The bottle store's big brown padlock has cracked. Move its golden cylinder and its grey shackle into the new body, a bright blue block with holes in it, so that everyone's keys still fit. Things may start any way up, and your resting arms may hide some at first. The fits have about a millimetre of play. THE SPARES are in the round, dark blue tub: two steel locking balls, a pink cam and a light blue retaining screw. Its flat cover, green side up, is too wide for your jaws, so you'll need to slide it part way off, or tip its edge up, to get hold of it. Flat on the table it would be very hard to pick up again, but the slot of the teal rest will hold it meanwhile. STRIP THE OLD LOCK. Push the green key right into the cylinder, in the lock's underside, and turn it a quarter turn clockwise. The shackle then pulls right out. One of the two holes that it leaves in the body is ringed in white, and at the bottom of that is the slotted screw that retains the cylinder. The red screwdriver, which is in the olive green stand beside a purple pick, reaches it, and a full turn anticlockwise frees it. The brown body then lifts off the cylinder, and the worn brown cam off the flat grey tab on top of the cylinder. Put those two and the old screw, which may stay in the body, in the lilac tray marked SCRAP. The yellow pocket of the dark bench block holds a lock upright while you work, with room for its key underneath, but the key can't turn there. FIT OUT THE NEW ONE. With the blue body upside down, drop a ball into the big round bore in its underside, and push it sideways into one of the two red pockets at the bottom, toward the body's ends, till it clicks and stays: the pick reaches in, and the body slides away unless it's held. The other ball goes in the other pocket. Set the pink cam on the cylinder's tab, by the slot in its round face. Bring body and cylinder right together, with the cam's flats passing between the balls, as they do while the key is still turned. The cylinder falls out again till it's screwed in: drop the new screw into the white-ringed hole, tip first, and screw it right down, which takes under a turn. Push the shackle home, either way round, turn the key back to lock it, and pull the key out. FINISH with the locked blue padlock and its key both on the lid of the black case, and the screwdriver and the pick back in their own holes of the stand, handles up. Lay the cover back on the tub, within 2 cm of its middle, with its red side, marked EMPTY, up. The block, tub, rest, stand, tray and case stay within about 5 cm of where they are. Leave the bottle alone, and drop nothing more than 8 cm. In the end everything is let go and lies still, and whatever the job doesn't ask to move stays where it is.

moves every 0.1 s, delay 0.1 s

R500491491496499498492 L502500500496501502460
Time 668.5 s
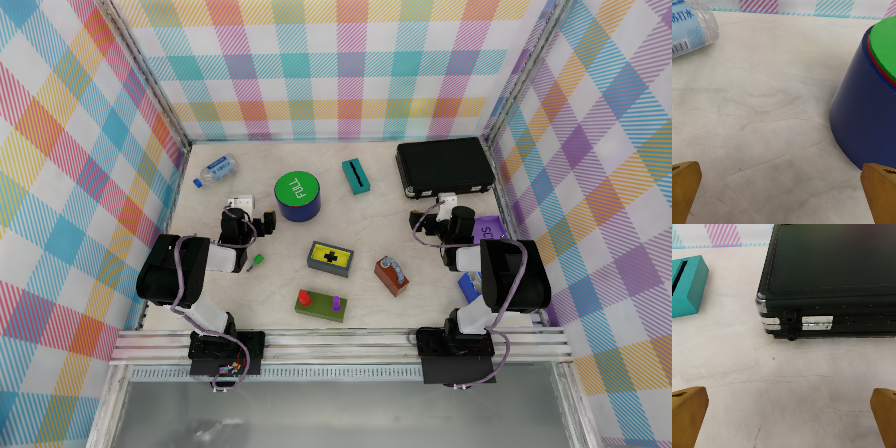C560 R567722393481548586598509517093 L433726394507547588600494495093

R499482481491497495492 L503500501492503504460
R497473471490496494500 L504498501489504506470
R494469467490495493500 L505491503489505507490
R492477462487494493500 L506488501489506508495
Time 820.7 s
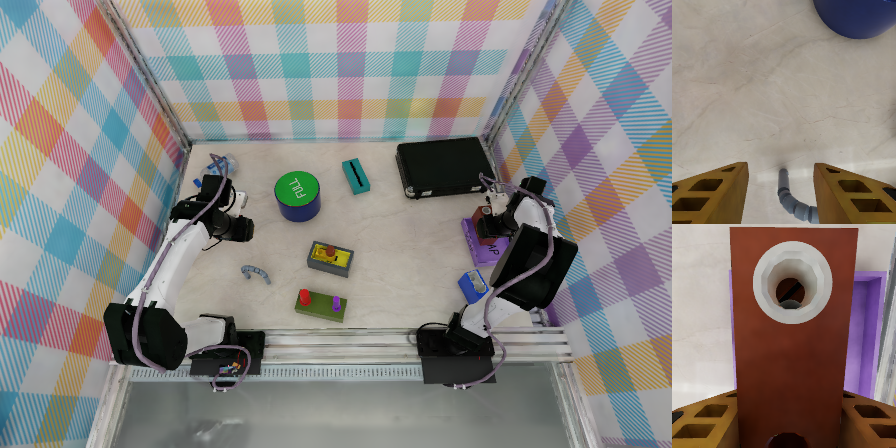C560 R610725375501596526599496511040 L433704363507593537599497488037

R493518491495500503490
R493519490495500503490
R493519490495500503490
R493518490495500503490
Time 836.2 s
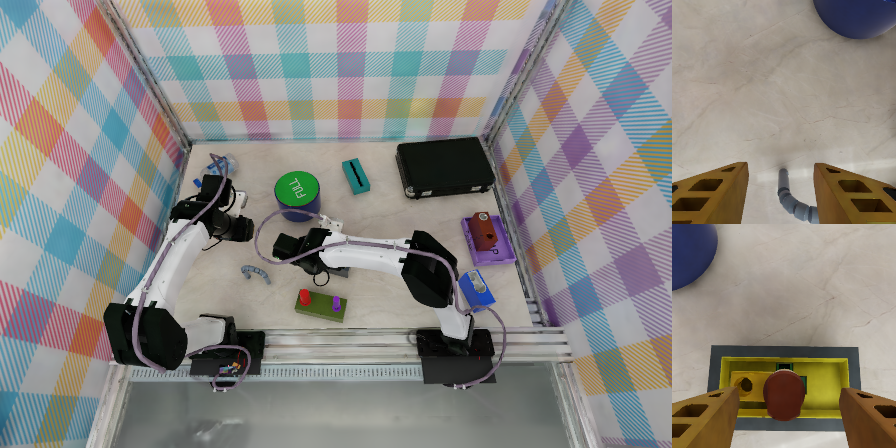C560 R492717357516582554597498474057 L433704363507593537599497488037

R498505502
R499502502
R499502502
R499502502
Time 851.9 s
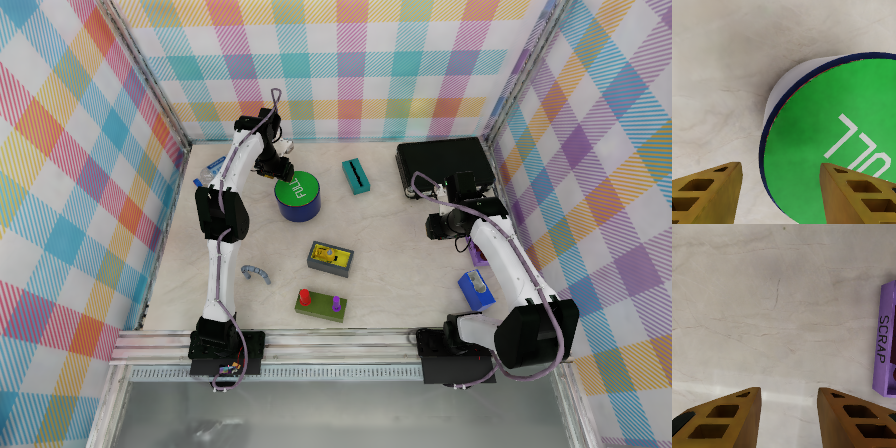C560 R565703365496594534599499514031 L454716416514598514594491467044

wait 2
L500503498
L501506497
L502509496
L502508496
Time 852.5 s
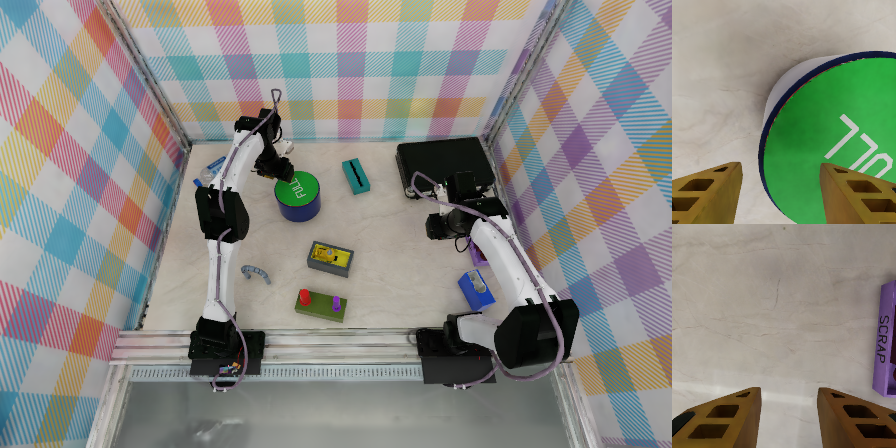C560 R565703365496594534599499514031 L454719415513599511594491467044

L503500499503499499500
L503500500503499499500
L503503500
L503504500
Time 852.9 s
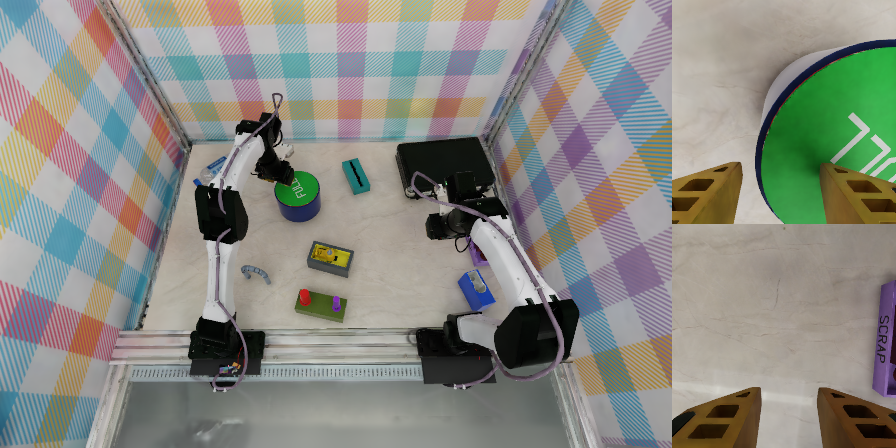C560 R565703365496594534599499514031 L454720415514598511594491467044

L503504500
L503504500
L503504500
L503504500
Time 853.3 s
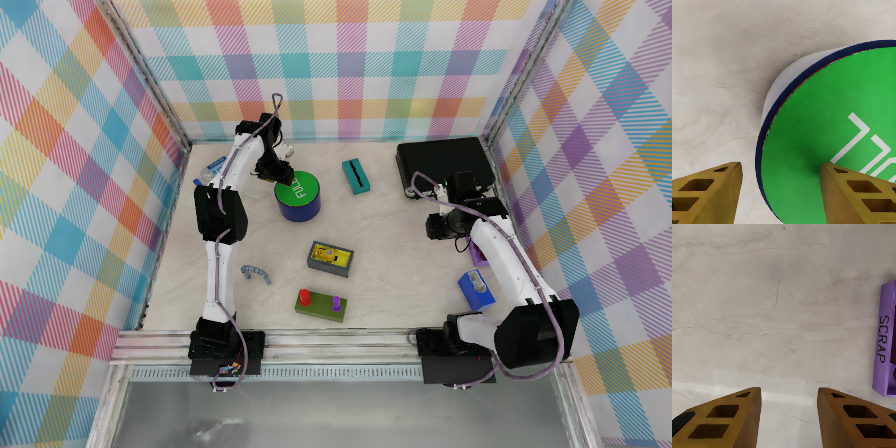C560 R565703365496594534599499514031 L454720415514598512594491467044

L503504500
L503504500
L503504500
L503504500
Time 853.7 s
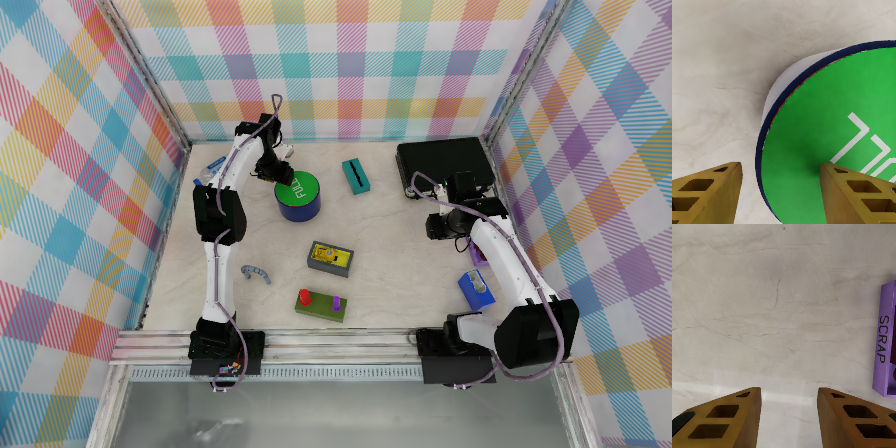C560 R565703365496594534599499514031 L454720415514598513594491467044

L503504500
L503504500
L502504500
L503504500
L502504500
L504503500
L505501499
L509501498
L514501496
L519501494
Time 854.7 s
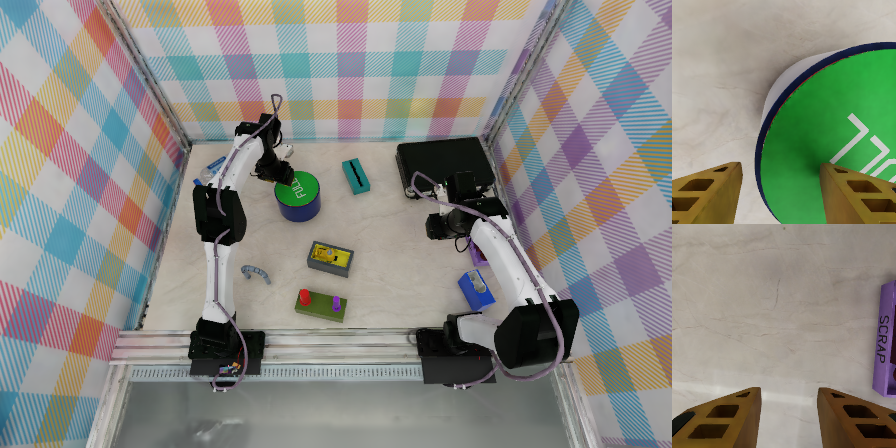C560 R565703365496594534599499514031 L455719415514598514594491468044

L520501492
L516501490
L513501489
L512502489
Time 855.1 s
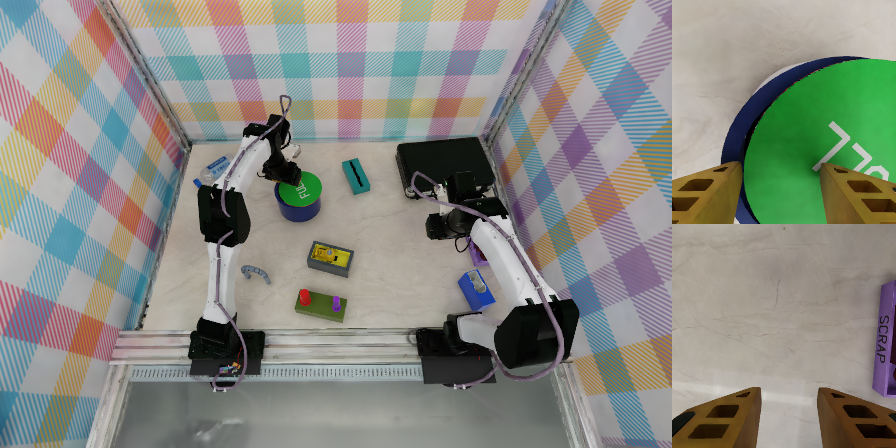C560 R565703365496594534599499514031 L460719415514598516594492467045

L509502489
L509502489497501500500
L510502488497501500500
L512502487496501500500
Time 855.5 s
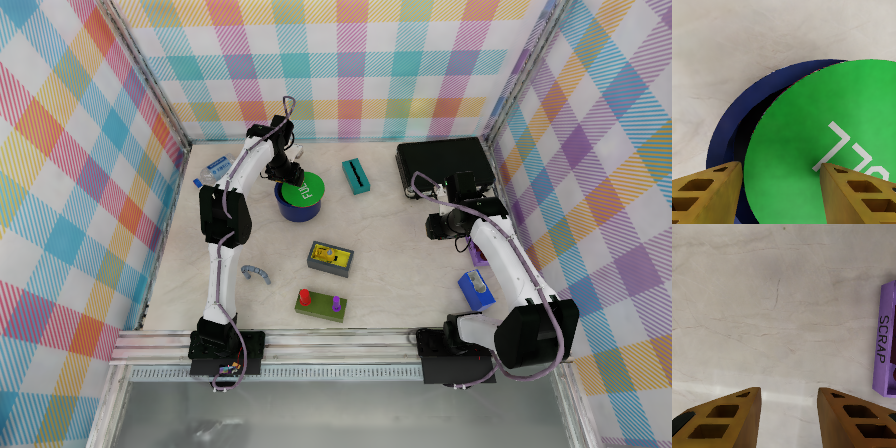C560 R565703365496594534599499514031 L462719414514598517594492468045

L513502487496501500500
L510502488496501500500
L505502489496501500500
L501502491496501500500
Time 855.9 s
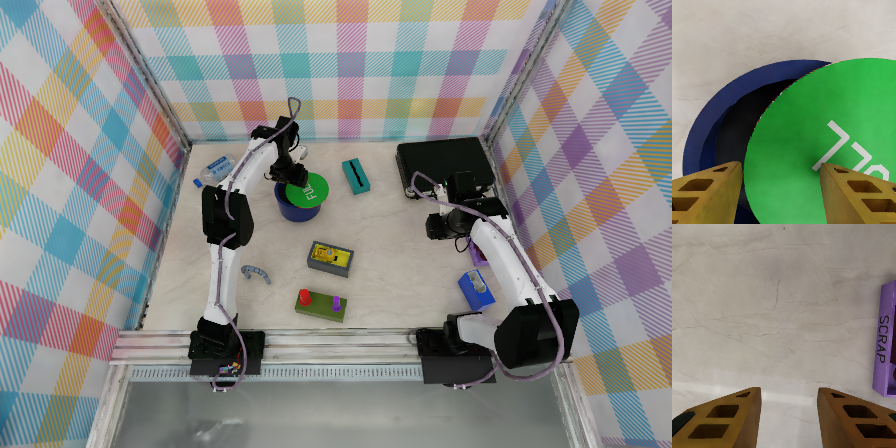C560 R565703365496594534599499514031 L465719414514597517594492467045

L501502491496501500500
L501502491496501501500
L501502491496501501500
L501501491496501500500
L501501493497501500500
L501501493497501500500
L501501493497501500500
L501501493497501500500
L501501493497500500500
L500501494
L498501497
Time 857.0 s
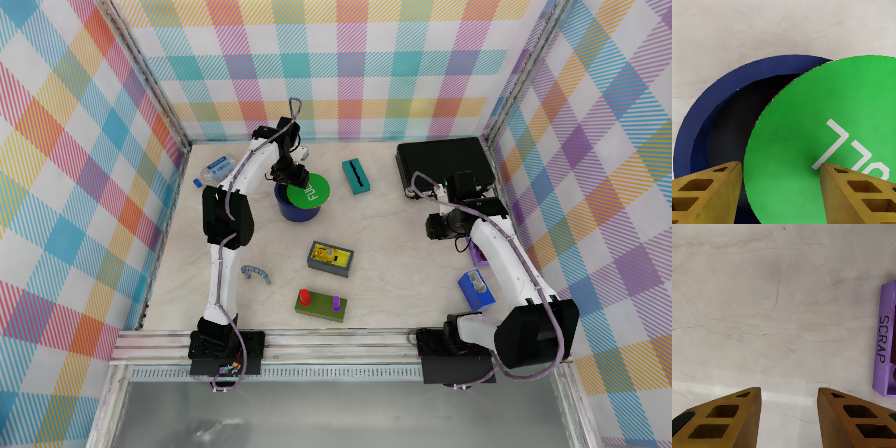C560 R565703365496594534599499514031 L466720412515598515594491466045

L496501499
L496501499
L496501500
L496501500
L496500500
L496500500
L496500500
L496500500
L496500500
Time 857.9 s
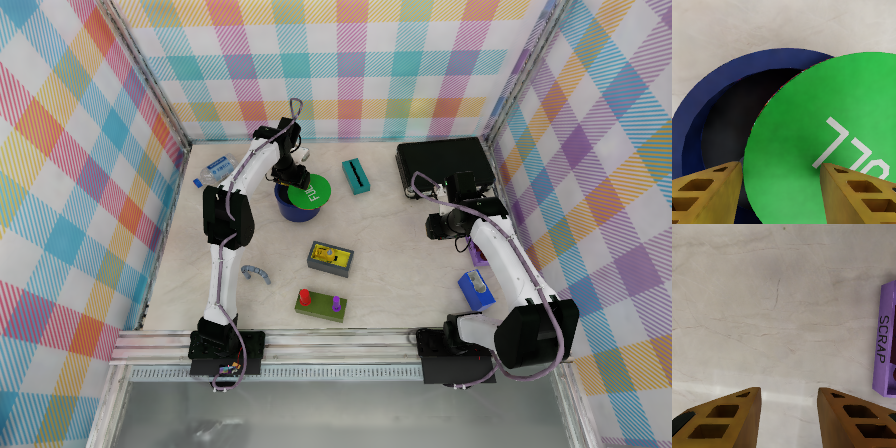C560 R565703365496594534599499514031 L466720412515598514594490467045

R488506507500499505532 L494486501
R477511513500498510532 L492472502
R466516517499497515517 L487462496
R458518518498496520500 L484459494505499500500
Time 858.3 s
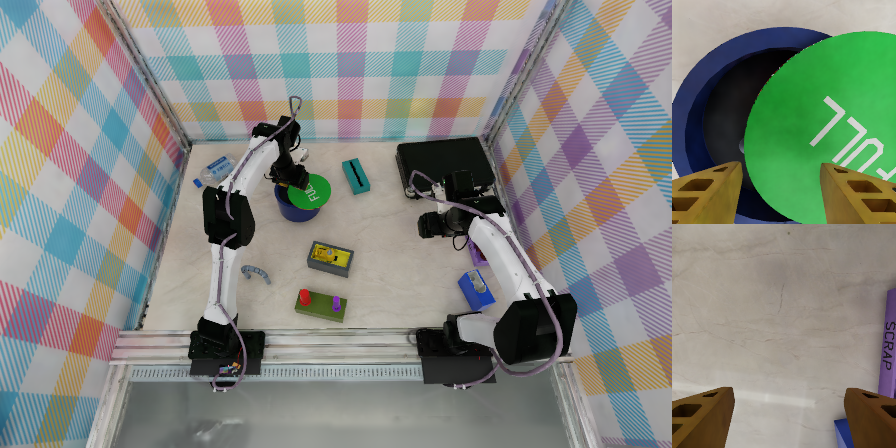C560 R562705368492594534599503516062 L466714409514598511594490467045

R459517515498497520500 L480466488504498500500
R459517512498497520500 L476462482508498500500
R459515510498498520500 L476459480512497499500
R458515510497497521500 L475461478514497499500
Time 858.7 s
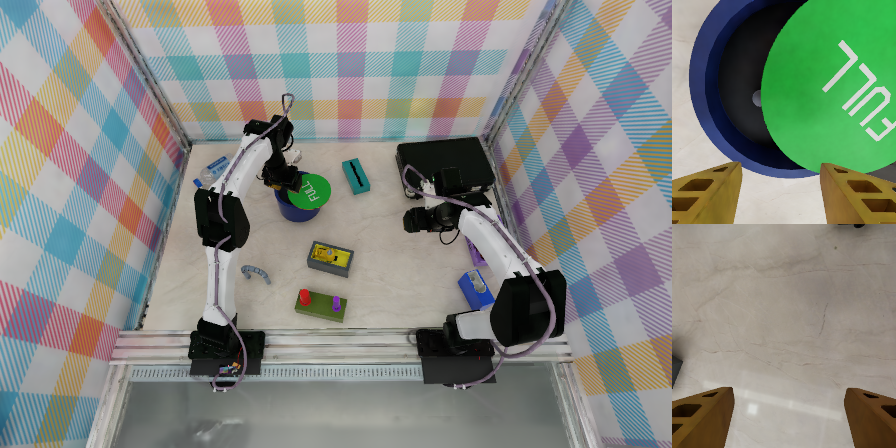C560 R551709373476591533596519518063 L459711398512599503595490471045

R468511506497498516500 L483466497517498499500
R469510505497498517500 L484474500518497499500
R467509505496498518500 L482482498518496500500
R463512506495497519500 L477485488517495500500
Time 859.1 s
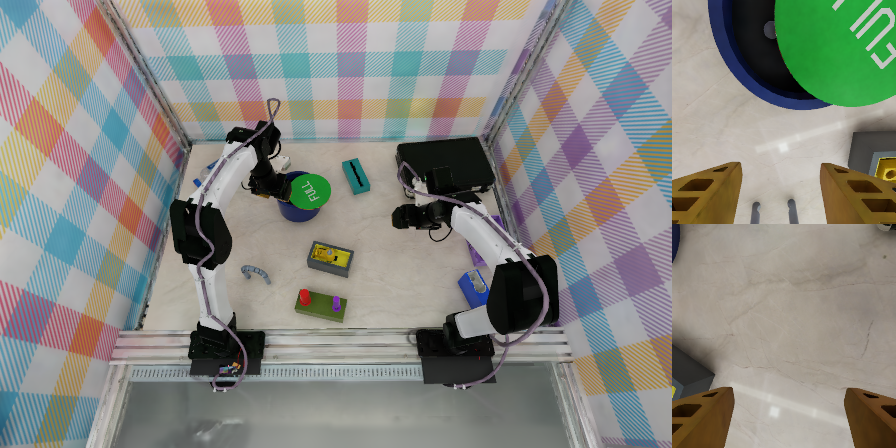C560 R543711377463587532593533519063 L454708387512599505596490472045

R470511502495498516500 L481480500518496500500
R470508502496498516500 L481479502520495500500
R469506503496498518500 L480483500521495501500
R465508504495497519500 L475488490519494501500
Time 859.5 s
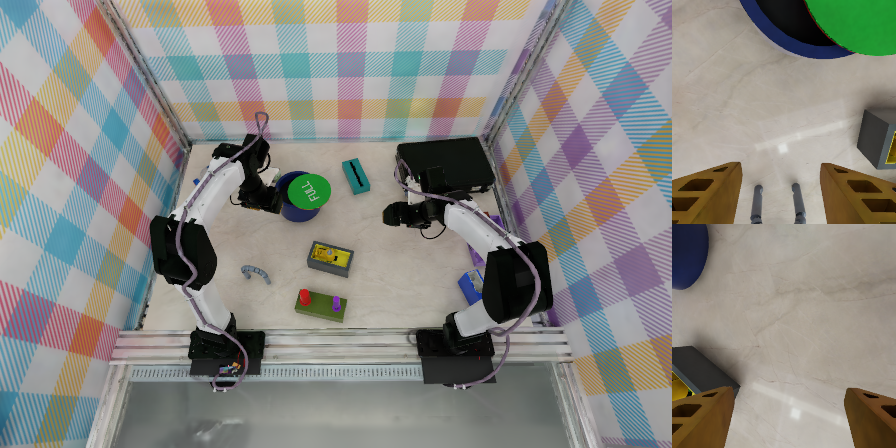C560 R536714380451582529587545519063 L448707377512599509596491475045

R472508500495497516500 L481484500519494501500
R472506500495497516500 L480483503521493501500
R470504501495497518500 L479486500521493501500
R467505502494496520500 L473490491521492501500
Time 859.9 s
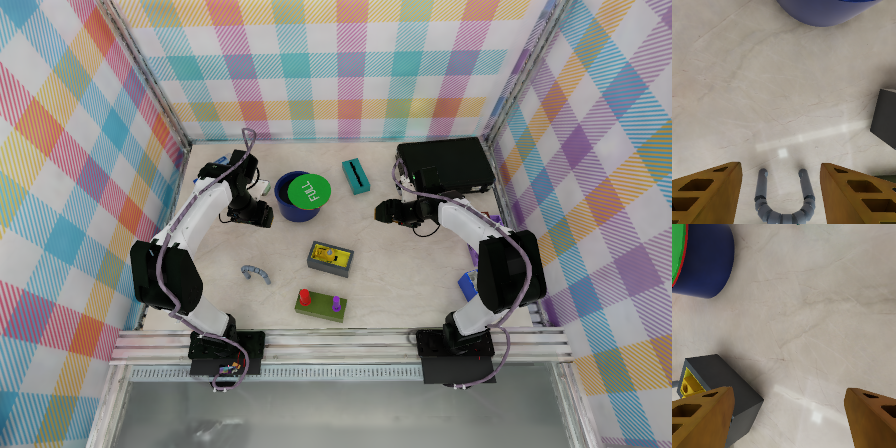C560 R529715383441576527581556518063 L442708368510598514597493479045

R473504499495496516500 L479485501520493501500
R470502501494496519500 L480483504522493501500
R465501503493495522500 L479485503523492501500
R461502506492494526500 L481488505520493501500
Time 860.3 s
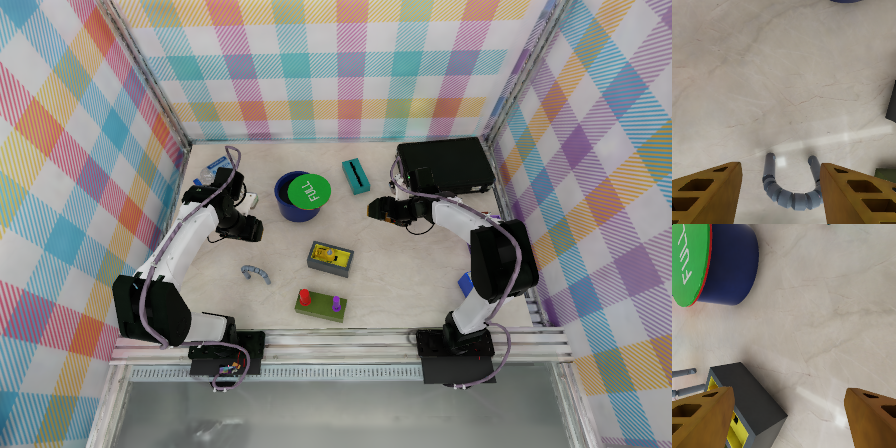C560 R522717385430568523571568516063 L436709359510597522599494484045

R460499507491494528500 L487483514518495501500
R462492510493494530500 L494482525516497502500
R463487511493493531500 L495486525514498502500
R466485513494492531500 L495486524513498502500
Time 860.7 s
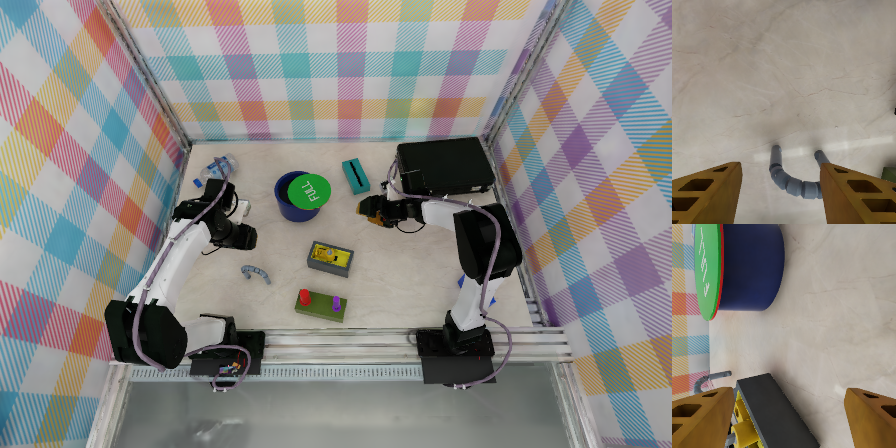C560 R513721389416551516553584510063 L434708356509596526599494486045

R469483513494491531500 L495486524513498502500
R472481515495490531500 L496487522512498502500
R475479516496489531500 L497488519511498501500
R479481516497490530500 L498489514508499500500
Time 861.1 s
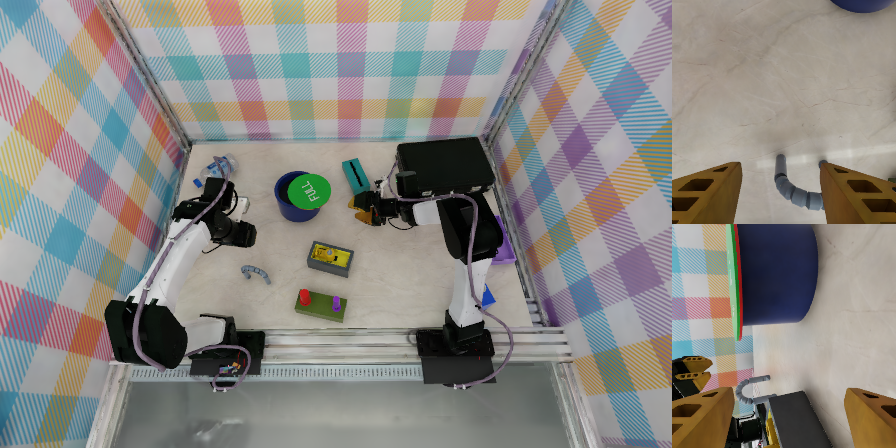C560 R506722395405528510529596502063 L433707360507595532599497487045

R483481514498491528500 L499491510506499500500
R488480508500492522500 L500493506504500499500
R489478502502493515500 L501495503
R488478497504494510500 L501496502
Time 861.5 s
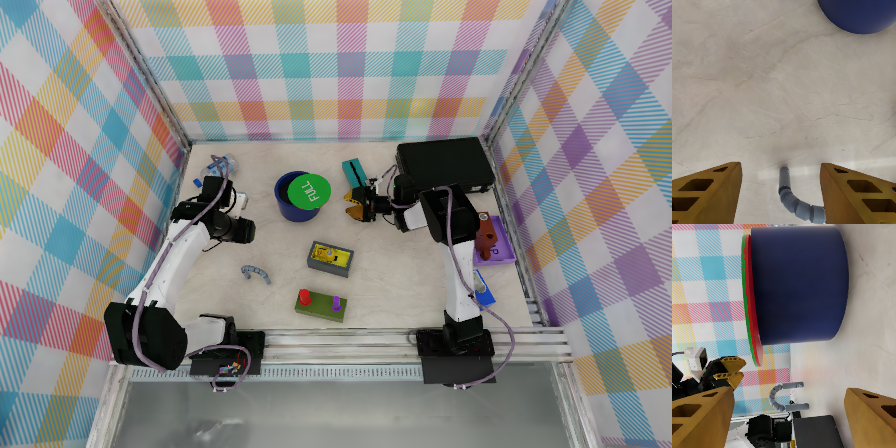C560 R502722400400507506507600497063 L432705362506593537599498488045

R487483496504494506500 L501497501
R487493494502495504500 L502499500
R488500494500496503500
R488503495500497502500
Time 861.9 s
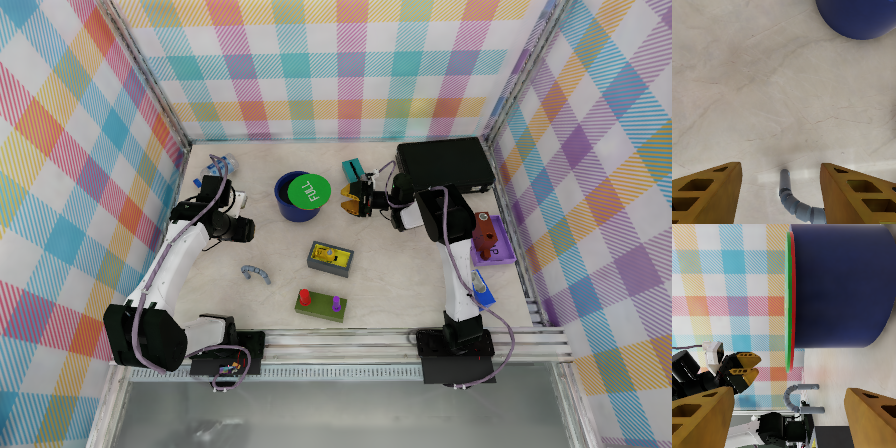C560 R499717400400502504502600501063 L432704363506593537599498488045

R489503497500497502500
R492502498
R495501499
R498502499
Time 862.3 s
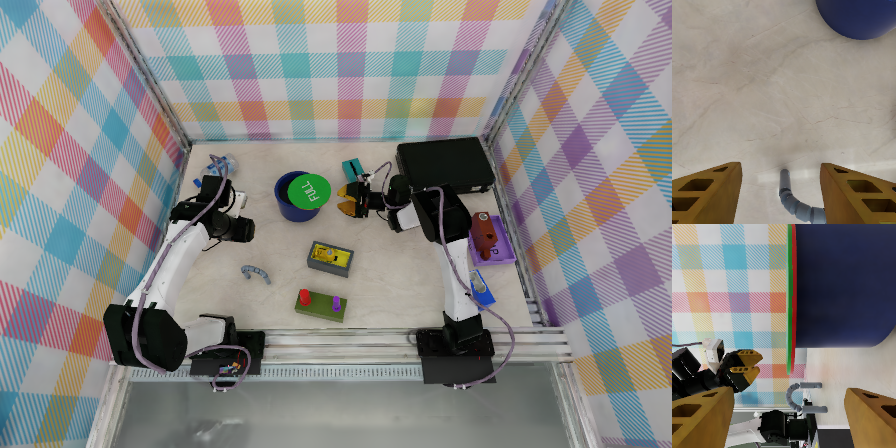C560 R497717400400501502501600501063 L432704363506593537599498488045

R498503499
R498503499
R498503499
R498503499
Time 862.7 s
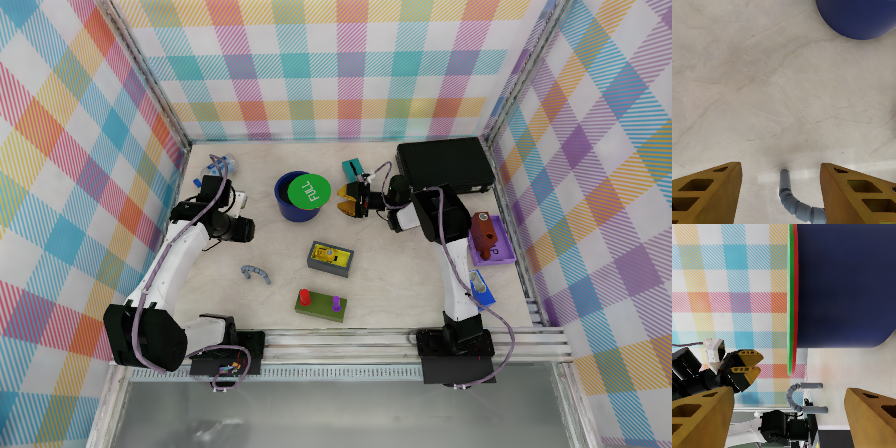C560 R496717400400500502500600501063 L432704363506593537599498488045

R498502498
R498501498
hold
hold
